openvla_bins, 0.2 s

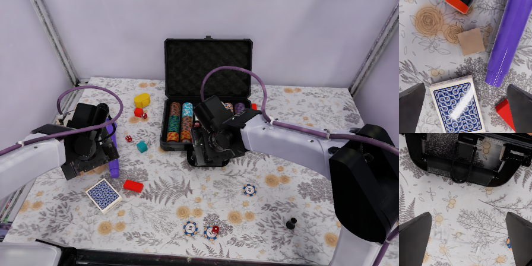R 47 68 756, -11 14 98, 97 -20 14, 79. L -301 87 736, -34 13 93, 85 -39 36, 87. Camera 712, 0 -65 -76

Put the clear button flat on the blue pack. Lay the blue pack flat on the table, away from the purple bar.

114 130 128 118 126 122 230 129 132 126 119 130 120 255
